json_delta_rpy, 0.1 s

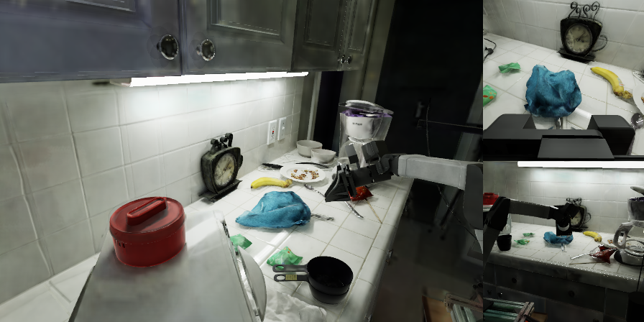R 466 -252 83, 86 30 -42, 35 -93 5, 29. Camera 271 577 507, 51 -78 -36, -83 -56 3

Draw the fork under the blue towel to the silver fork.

{"arm": {"position": {"x": -0.2, "y": -0.2, "z": 1.3}, "rotation": {"roll": 0.0, "pitch": -0.2, "yaw": 0.0}}}
